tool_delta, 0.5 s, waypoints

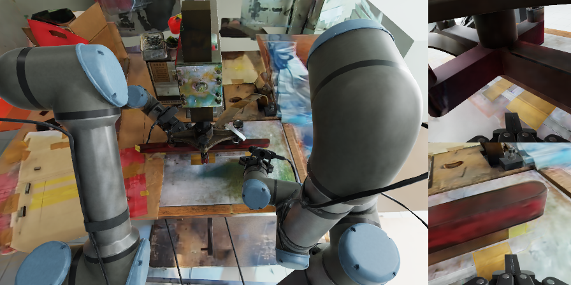R 157 752 526, 19 56 81, 95 9 -28, 0. L -94 751 587, 72 48 -50, -64 17 -75, 1. Camera 764, -1 78 63, 100 1 0

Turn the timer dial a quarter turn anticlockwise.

R530507463509468483499 L514499369525464520521
